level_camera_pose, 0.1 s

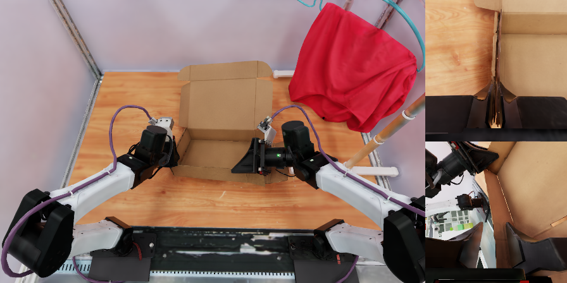R 66 704 314, -89 41 20, 45 86 25, 42. L -141 782 404, 28 69 67, 96 -22 -17, 8. Camera 855, -2 86 51, 100 2 0
R517676329411541520545586525042 L465696351528569567596478483008

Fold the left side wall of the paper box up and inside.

R517677329412543520547585523042 L465696351528569567596478483000
